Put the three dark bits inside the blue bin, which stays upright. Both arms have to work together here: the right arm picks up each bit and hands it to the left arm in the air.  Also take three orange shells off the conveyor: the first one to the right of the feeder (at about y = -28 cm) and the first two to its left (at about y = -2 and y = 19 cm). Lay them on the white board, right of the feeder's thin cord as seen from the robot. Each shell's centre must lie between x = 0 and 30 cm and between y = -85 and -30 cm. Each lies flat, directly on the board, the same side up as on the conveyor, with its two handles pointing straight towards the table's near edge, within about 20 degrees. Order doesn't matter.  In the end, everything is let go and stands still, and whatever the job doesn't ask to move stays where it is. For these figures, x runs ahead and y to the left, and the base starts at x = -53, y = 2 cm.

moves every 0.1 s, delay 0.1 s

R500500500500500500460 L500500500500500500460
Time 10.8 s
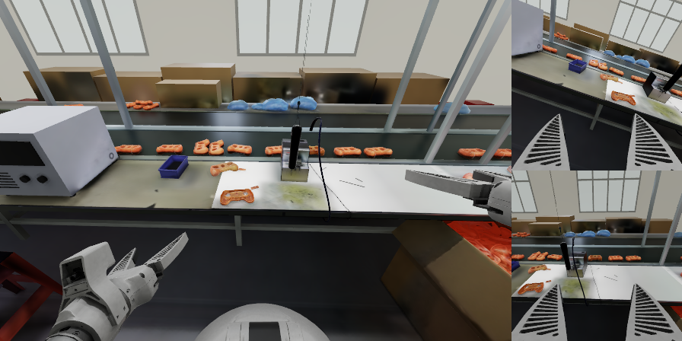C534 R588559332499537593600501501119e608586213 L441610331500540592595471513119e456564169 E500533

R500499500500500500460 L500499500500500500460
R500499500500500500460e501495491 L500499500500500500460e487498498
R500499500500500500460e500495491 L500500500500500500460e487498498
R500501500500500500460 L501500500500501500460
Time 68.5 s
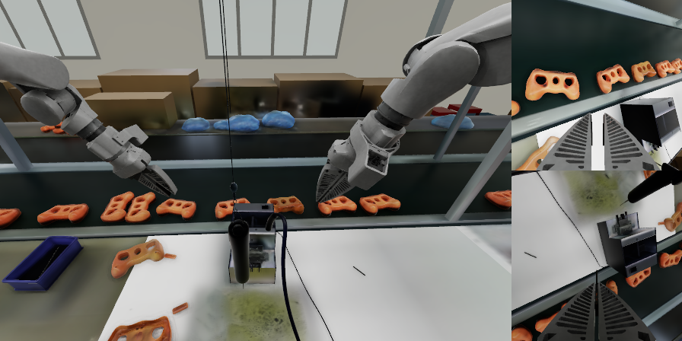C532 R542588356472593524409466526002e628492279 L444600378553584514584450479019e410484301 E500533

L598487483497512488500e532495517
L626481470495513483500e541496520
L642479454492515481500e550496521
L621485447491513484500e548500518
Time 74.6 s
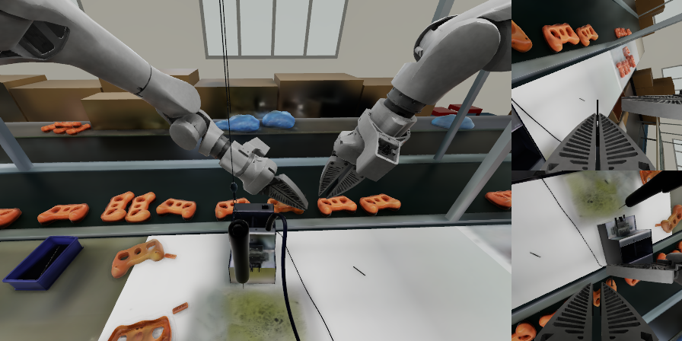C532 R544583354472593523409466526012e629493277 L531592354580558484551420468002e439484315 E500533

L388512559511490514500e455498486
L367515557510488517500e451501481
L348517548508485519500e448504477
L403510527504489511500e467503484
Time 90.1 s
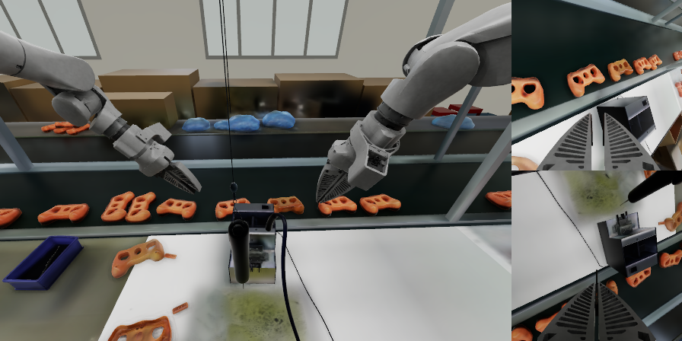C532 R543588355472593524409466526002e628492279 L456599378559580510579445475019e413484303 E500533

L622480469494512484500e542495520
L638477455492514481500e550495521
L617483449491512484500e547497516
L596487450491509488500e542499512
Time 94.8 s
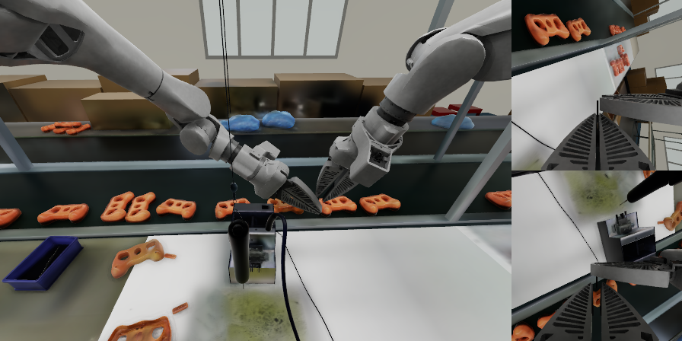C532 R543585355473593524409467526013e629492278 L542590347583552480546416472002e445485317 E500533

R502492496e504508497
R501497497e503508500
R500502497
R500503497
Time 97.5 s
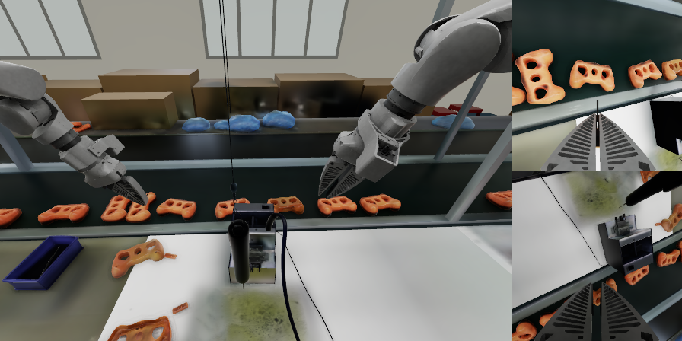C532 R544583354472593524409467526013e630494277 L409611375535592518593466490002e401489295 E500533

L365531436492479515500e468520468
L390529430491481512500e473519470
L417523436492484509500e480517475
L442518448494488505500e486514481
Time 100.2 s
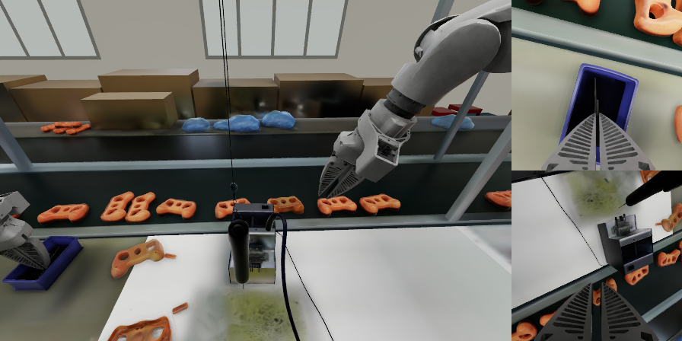C532 R544583354472593524409467526013e630494277 L351637338508599508596490526002e389504284 E500533

L499500501500500500513
hold
hold
hold
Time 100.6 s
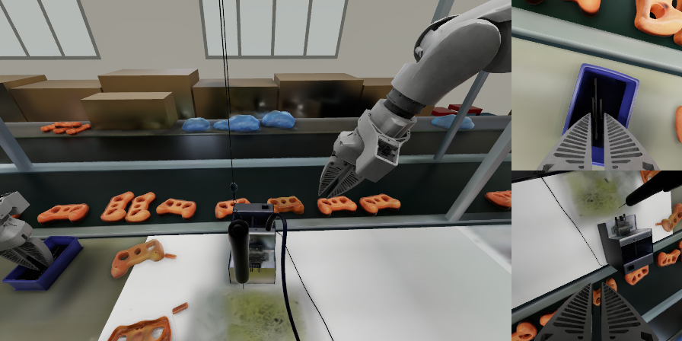C532 R544583354472593524409467526013e630494277 L350637338508599508596490526019e389504284 E500533

hold
L500476500
L500453500
L501463502
L501485503
L500499498
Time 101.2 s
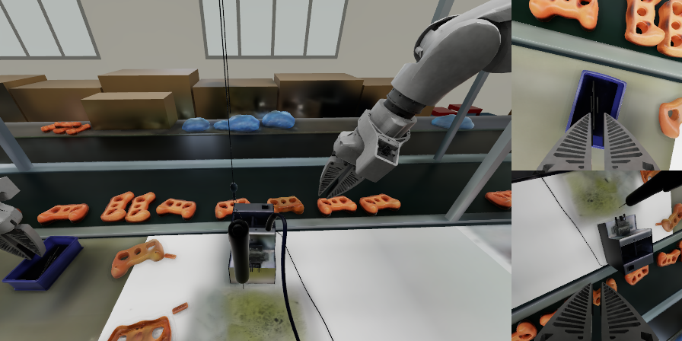C532 R544583354472593524409467526013e630494277 L350625339508599509596490526019e388499281 E500533

L500501496
L500501496
L499501496
L498501497
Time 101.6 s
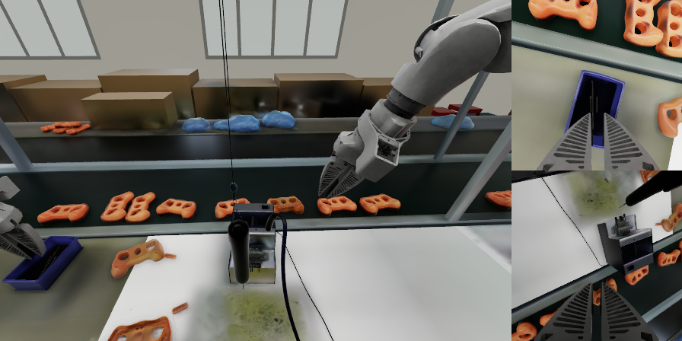C532 R544583354472593524409467526013e630494277 L351625339509599509596489526019e388499281 E500533

hold
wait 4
L525494505501502494500e499496496
L580477513503506481500e498489489
L621458516505510472500e498483482
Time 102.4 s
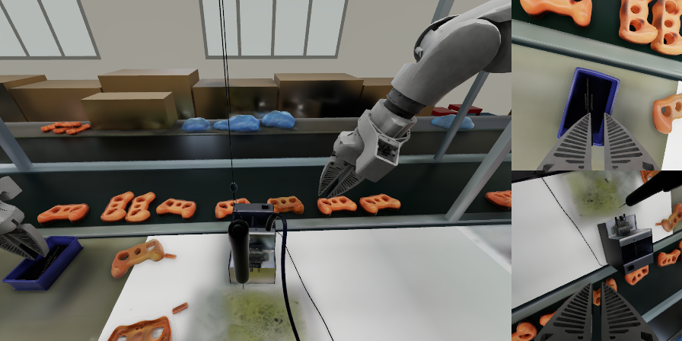C532 R544583354472593524409467526013e630494277 L353625339511599508596487525019e388498281 E500533

L605456511505509476500e498484483
L551473508504504489500e499491490
L514489506502501497500
L503496504
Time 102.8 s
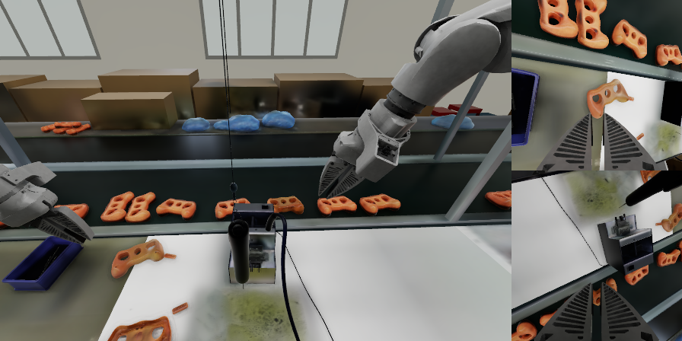C532 R544583354472593524409467526013e630494277 L389612342539591510590460514019e388493275 E500533

L502498503
L501499503
L501499503
L502499502
L502499502
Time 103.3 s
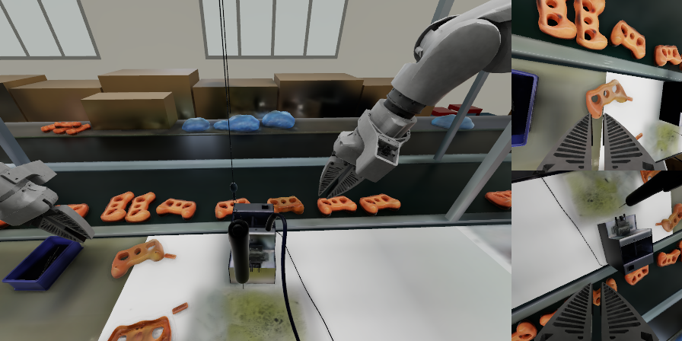C532 R544583354472593524409467526013e630494277 L389612343540591511590459514019e388493276 E500533

hold
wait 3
B503502505
B503505511
B504507516
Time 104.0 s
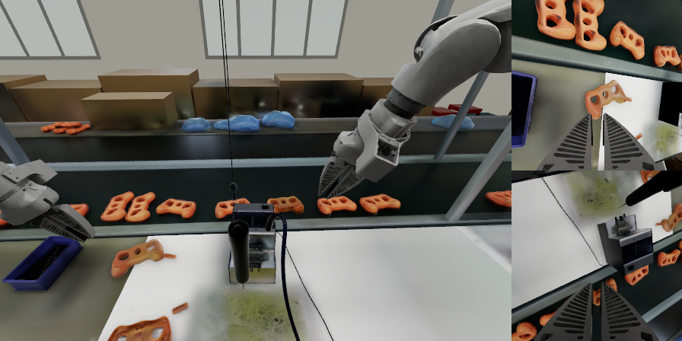C532 R544583354472593524409467526013e630494277 L390611343540591511590459514019e388493275 E500533

B504510519
B504511520
B504512520
B504513519
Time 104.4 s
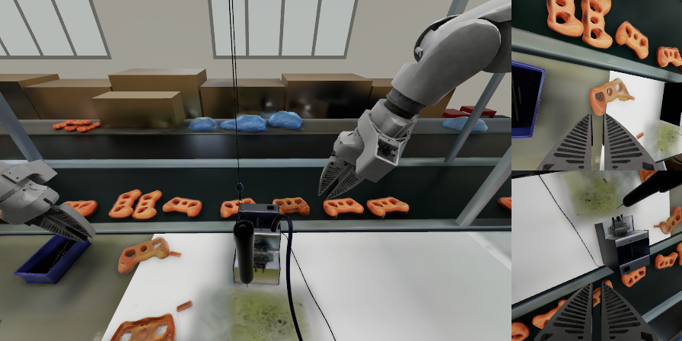C533 R545585351473593524410467527013e629496273 L390614343540591510590459512019e388495275 E500533

B504513519
B505513519
B505513519
B505513520
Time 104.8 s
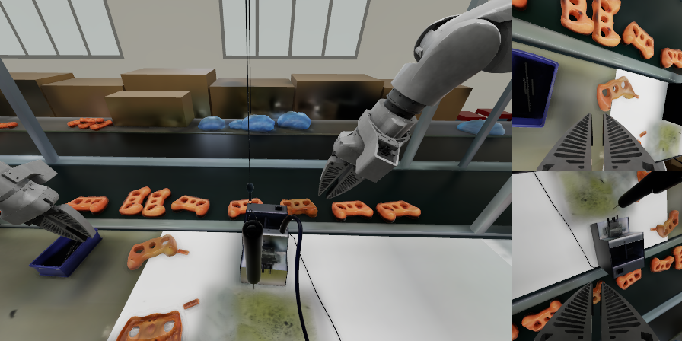C533 R545585351473593524410467527013e629496273 L390614343540591510590459512019e388495275 E500533

B504513520
B504513520
B504513520
B504513520
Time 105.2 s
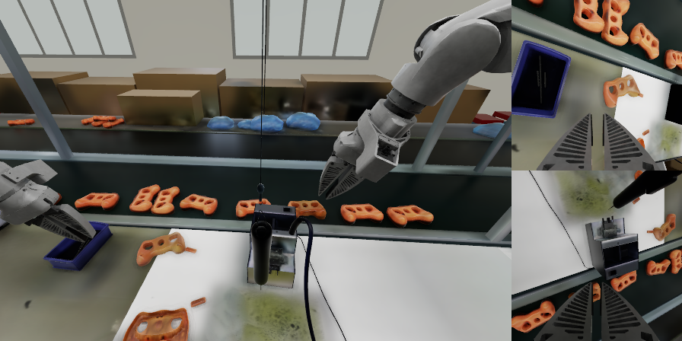C533 R542587348472593524409467526013e628497271 L388615336540591511590459514019e387497269 E500533

B505513520
B505513520
B505513519
B505513519
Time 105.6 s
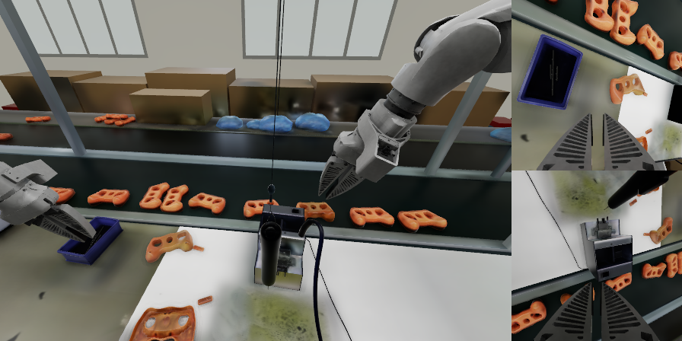C533 R543587348472593524409467526013e628497270 L389615337540591511590459513019e387497269 E500533

B504512519
B504512520
B504512520
B505512520
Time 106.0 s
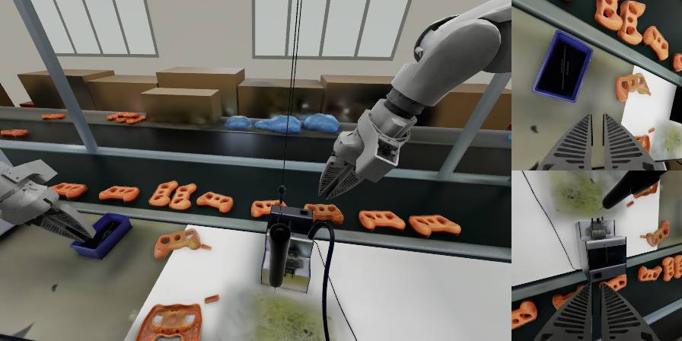C533 R542583353472593524409467526013e628494276 L388612341540591511590459514019e387493274 E500533

B505513520
B505513519
B505513519
B505513520
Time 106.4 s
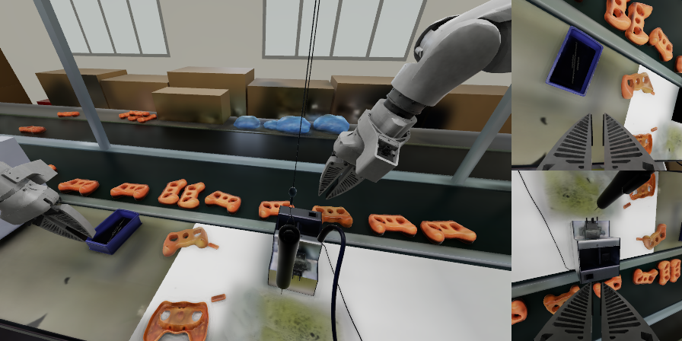C532 R542582352473593524410467526013e627493275 L388611342540591511590459513019e386493274 E500533

B505513520
B505512520
B505512520
B505512519
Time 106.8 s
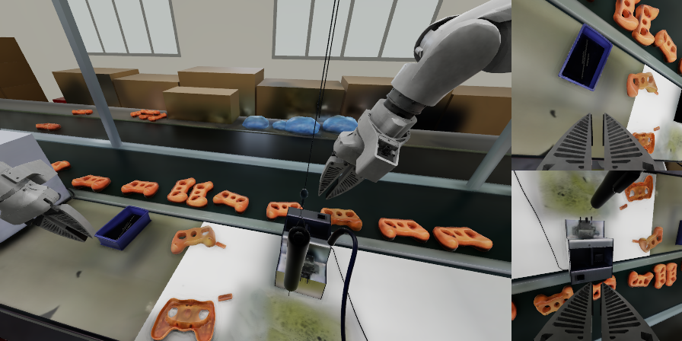C532 R542582352473593524410467526013e627493275 L388611342540591511590459513019e386493274 E500533

B504512519
B504513520
B504513520
B505513520
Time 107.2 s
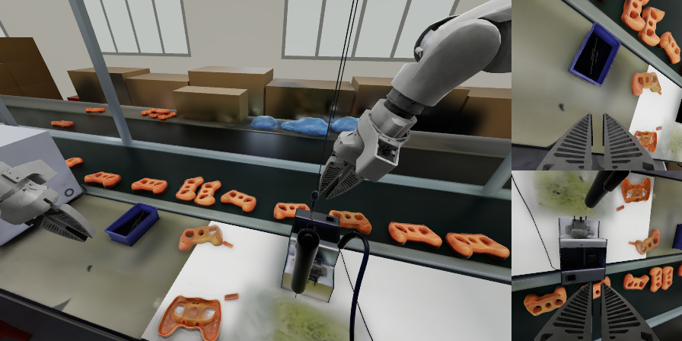C533 R542583353472593524409467526013e628494276 L388611342540591511590459514019e386493274 E500533

B505513520
B505512519
B505512520
B504512520
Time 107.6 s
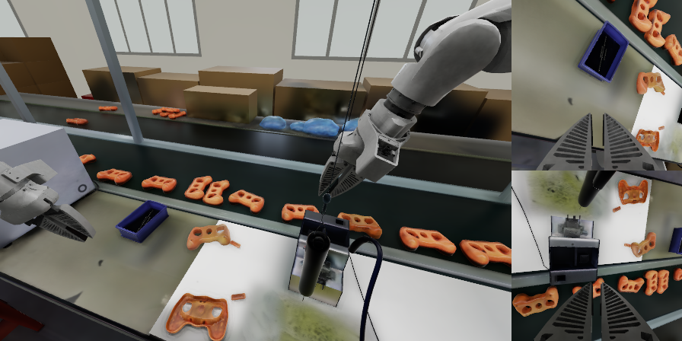C533 R544589353472593524409467526013e630500276 L390618342540591511590459514019e388499274 E500533

B504512520
B504512520
B504512519
B504513519
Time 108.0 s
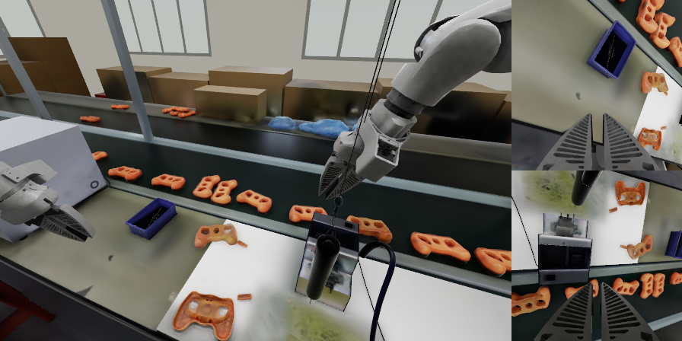C533 R544589353472593524409467526013e630500276 L390618342540591511590459514019e388499274 E500533

B504513519
B504513520
B504513520
B503513520
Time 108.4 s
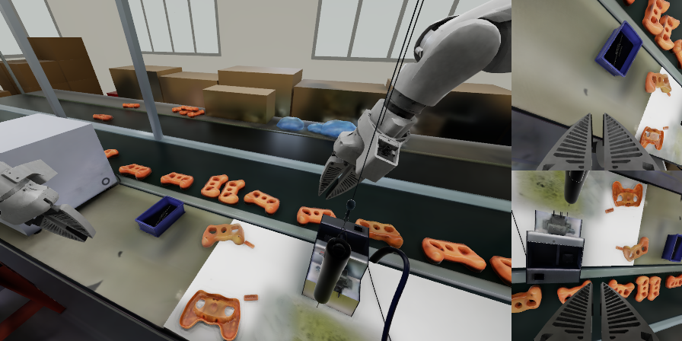C532 R541582355472593524409467526013e626493278 L386611344540591511590459514019e385492276 E500533

B502510514
B502507508
B501505504
hold
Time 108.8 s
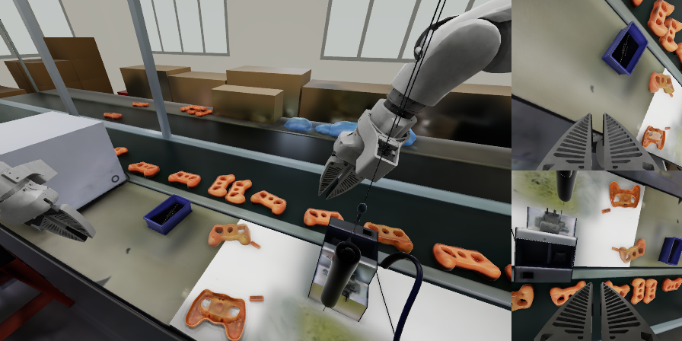C533 R545584352472593524409467526013e631494275 L391612340540591511590459514019e389494273 E500533

hold
hold
hold
R500499500500500500540
R500499500500500500540
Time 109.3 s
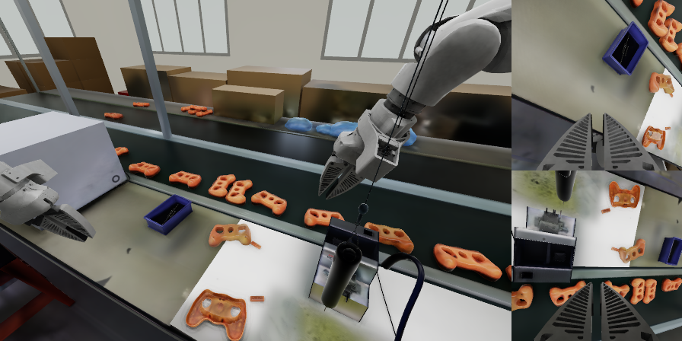C533 R545584352472593524409467526013e631494275 L391612340540591511590459514019e389494273 E500533

R500499500500500500540
R500499500499500500532
R500500500499500500522
R500500500500500500508
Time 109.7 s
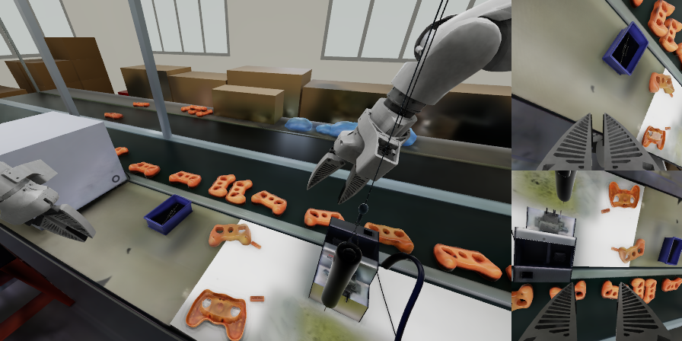C533 R545583352472593523409467526074e631494275 L391612340540591511590459514019e389494273 E500533

hold
hold
hold
R499501502499501501500e499499502
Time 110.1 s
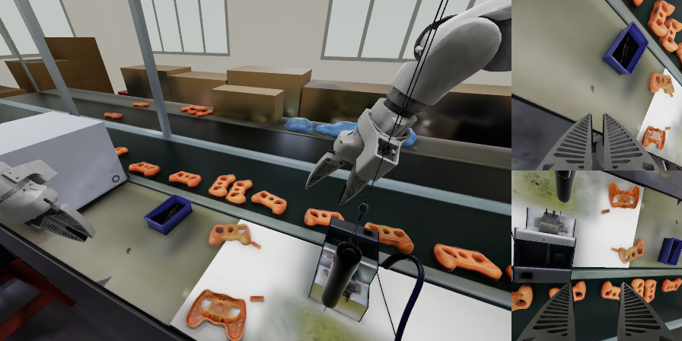C533 R545583352472593523409466526081e631494275 L391612340540591511590459514019e389494273 E500533

R496501506498504503500e498499505
R490502512496509506500e496499510
R486502521494514509500e494500515
R484504528492518512500e492501520
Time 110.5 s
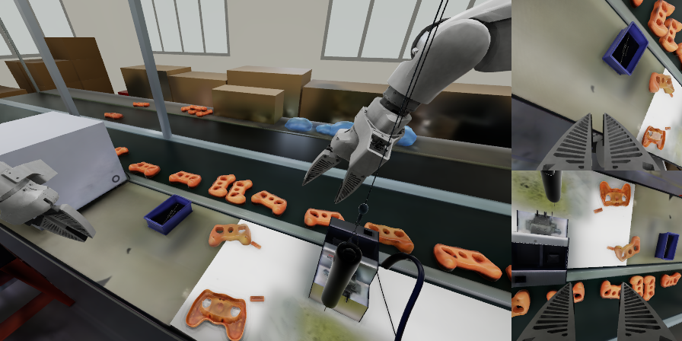C533 R543583354470593522412464532081e630494276 L391612340540591511590459514019e389494273 E500533

R483507535490521513500e490502524
R483509542490524514500e487504528
R484514548489527514500e486508531
R487519553488529514500e484512533
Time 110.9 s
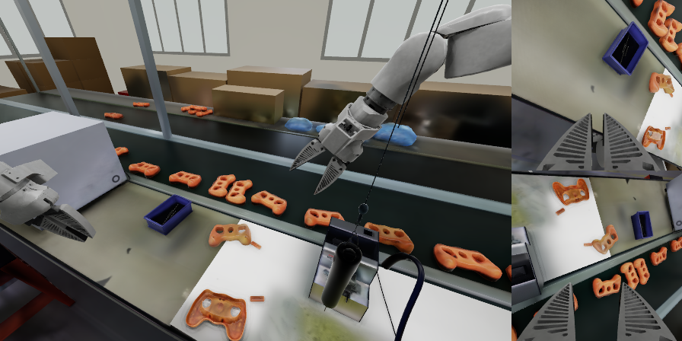C533 R536584367459589521433455560081e626494285 L391612340540591511590459514019e389494273 E500533

R490526555487530513500e482516535
R492533553487531512500e480520535
R494540549486531511500e480524533
R496546542485530510500e479528532
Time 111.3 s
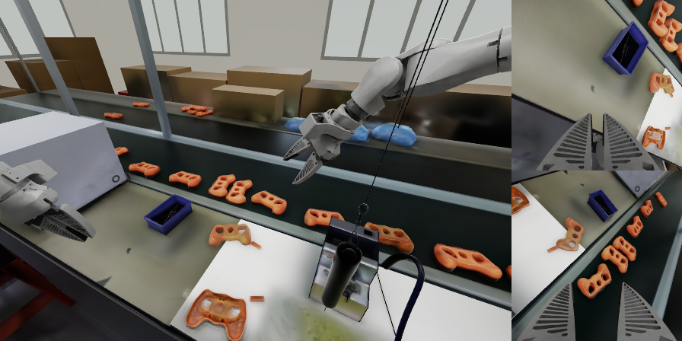C533 R529592392450583526480460589081e618501299 L391612340540591511590459514019e389494273 E500533

R497551535485529509500e479531529
R498554525485527508500e479532525
R498555516484524506500e480532521
R497552508485521505500e481531518
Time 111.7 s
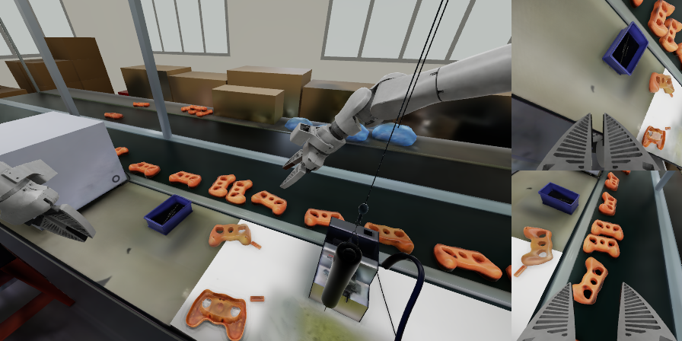C533 R527609405450582529522479595081e610512310 L391612340540591511590459514019e389494273 E500533

R496548501487518504500e484528513
R496541497488515503500e487523510
R497531496491511503500e490518507
R498519496495506501500e495511503
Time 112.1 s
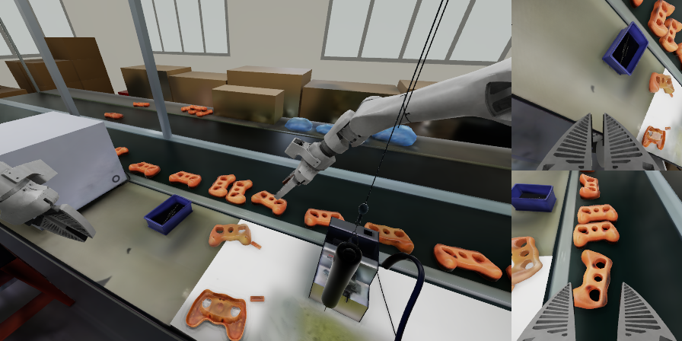C533 R526626406452584526544497590081e604521315 L391612340540591511590459514019e389494273 E500533

R499509498498503500500e498505501
R499503499
hold
hold
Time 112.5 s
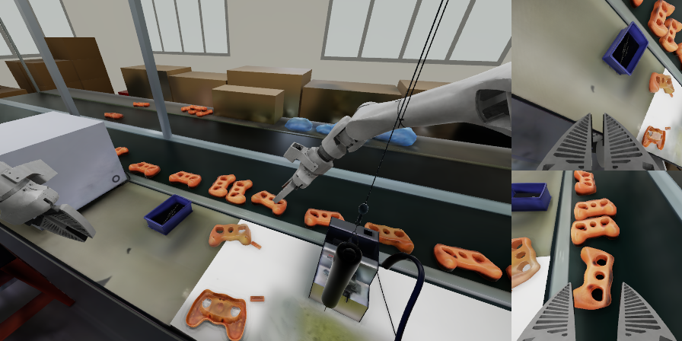C533 R525629406453584526548500588081e603524316 L391612340540591511590459514019e389494273 E500533

hold
hold
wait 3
R496508505499502500500e492506505
R487527515497508500500e475519512
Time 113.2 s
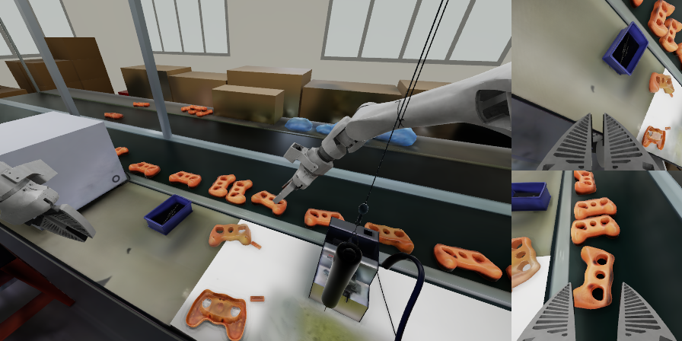C533 R525629405453584526548500588081e603524316 L391612340540591511590459514019e389494273 E500533

R476542519496512500500e461531517
R476539511496510500500e465529513
R486522502498504500500e481515506
R496507500
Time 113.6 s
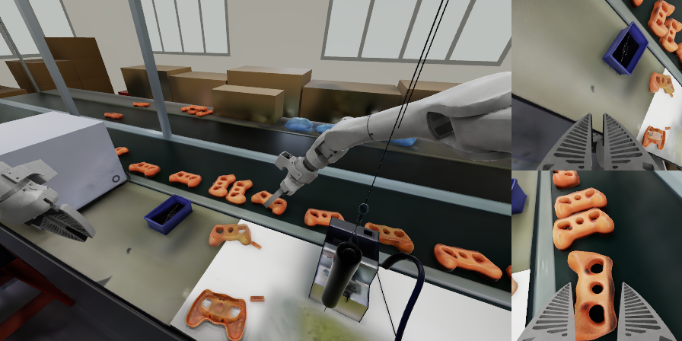C533 R518641411456585528560505580081e592533320 L391612340540591511590459514019e389494273 E500533

hold
R499499502
R499499502
R499499502
hold
